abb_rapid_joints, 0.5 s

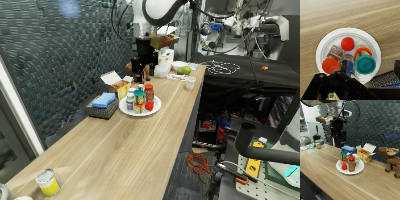R joints -7 9 12 -115 -3 124 13, 582 44 190, 0 0 -100, 12 99 0, 72. Camera 246 588 470, 43 -74 -52, -86 -50 0
MoveAbsJ [-7.2,9.3,12.0,-114.7,-2.7,123.7,13.3], vmax, fine, tool0;
g_MoveTo 72.2;

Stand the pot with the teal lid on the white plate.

Stop;
